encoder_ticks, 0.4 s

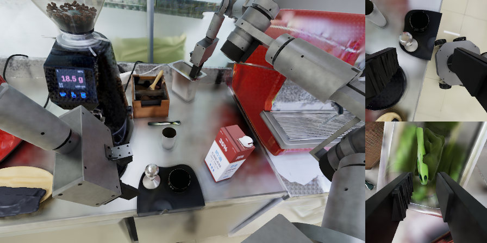R joints 22 68 -144 -36 -104 71 -64, 805 -484 158, 17 9 -98, 51 -86 1, 31. L joints -29 79 -18 -100 -92 74 -19, 402 -51 206, -5 -43 -90, -99 11 0, 72. Base. Head -30 48. Camera 210 -26 574, 57 -42 -71, -48 -87 14
2294,2820,410,1638,859,2860,1322,31,1719,2943,1842,911,1005,2894,1826,72,0,0,2048,1707,2593

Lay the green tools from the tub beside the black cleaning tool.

2262,2820,425,1647,872,2837,1322,30,1719,2943,1842,911,1005,2894,1826,72,0,0,2048,1708,2594
